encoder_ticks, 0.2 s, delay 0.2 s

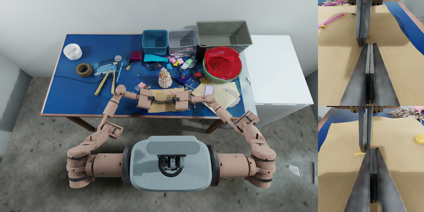R joints -54 74 40 -58 108 52 -89, 476 -1 21, 9 91 -40, 100 -10 1, 0. L joints -118 -93 112 -63 -73 76 83, 470 39 20, -8 -91 -40, -100 9 0, 0. Camera -28 33 1186, 37 2 -93, 0 -100 -2
1436,2892,2499,1387,3279,2642,1031,0,703,986,3324,1329,1219,2909,2991,0

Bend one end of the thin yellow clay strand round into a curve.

1436,2893,2499,1387,3279,2642,1031,0,710,988,3328,1317,1221,2912,2985,0
